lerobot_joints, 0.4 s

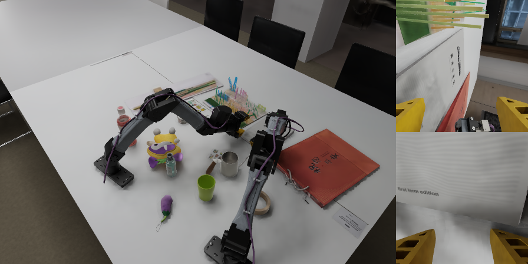R joints 14 149 130 -64 -20 28, 498 -126 21, 5 36 -93, -20 -91 -36, 50. L joints -33 137 87 31 -12 -98, 555 -10 82, 88 -34 -32, 33 -4 94, 66. Camera -357 -445 956, 57 45 -69, 62 -78 0
{"right_j1.pos": 14.1, "right_j2.pos": 148.5, "right_j3.pos": 130.3, "right_j4.pos": -63.8, "right_j5.pos": -19.5, "right_j6.pos": 27.6, "right_grip.pos": 53, "left_j1.pos": -33.1, "left_j2.pos": 137.2, "left_j3.pos": 87.1, "left_j4.pos": 30.8, "left_j5.pos": -11.5, "left_j6.pos": -98.3, "left_grip.pos": 71}

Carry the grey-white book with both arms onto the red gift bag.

{"right_j1.pos": 14.0, "right_j2.pos": 147.7, "right_j3.pos": 128.4, "right_j4.pos": -61.1, "right_j5.pos": -19.7, "right_j6.pos": 27.6, "right_grip.pos": 52, "left_j1.pos": -33.1, "left_j2.pos": 137.2, "left_j3.pos": 87.1, "left_j4.pos": 30.8, "left_j5.pos": -11.5, "left_j6.pos": -98.3, "left_grip.pos": 70}
